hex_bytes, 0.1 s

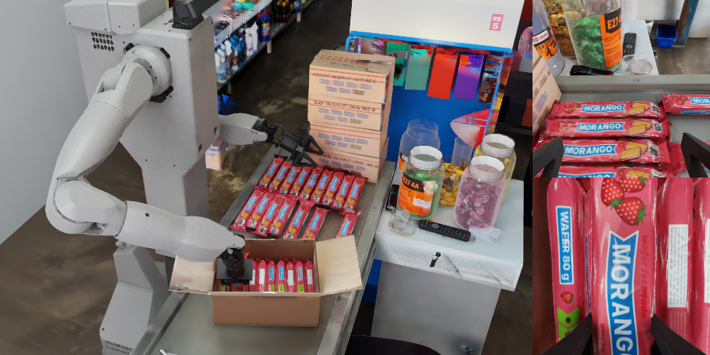R -88 1258 1280, 2 94 34, 100 0 -4, 38. L 186 1154 1808, 88 37 -30, -33 1 -94, 89. Camera 1321, 0 56 83, 100 0 0

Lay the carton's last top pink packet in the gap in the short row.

8617F4708819821809B09800800800800800800023
